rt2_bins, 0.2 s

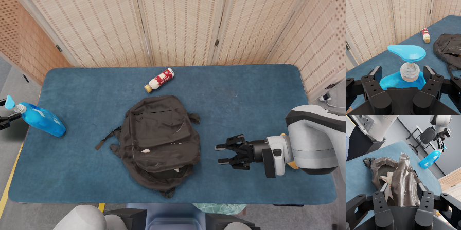R 297 -164 182, -6 93 -35, 65 30 69, 49. L 425 619 247, 68 -59 -44, -67 -74 -4, 72. Camera 149 -22 856, 40 5 -91, 5 -100 -4

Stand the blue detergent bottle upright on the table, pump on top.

0 128 128 128 128 128 128 107 113 142 134 128 128 128 39
